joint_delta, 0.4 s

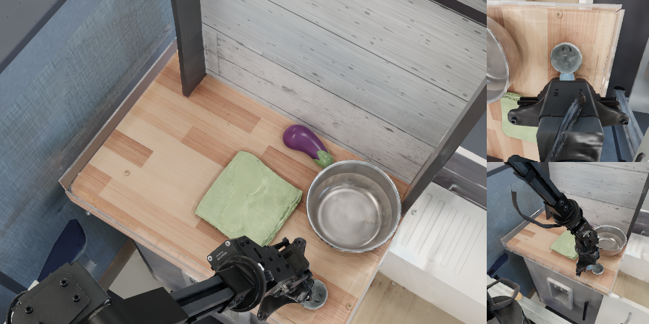R joints -14 8 50 9 22 63, 244 -57 26, 19 1 -98, -98 -8 -19, 21. Camera 80 -108 778, 33 21 -92, 54 -84 0

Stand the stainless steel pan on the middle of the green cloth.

R499507510502488502515
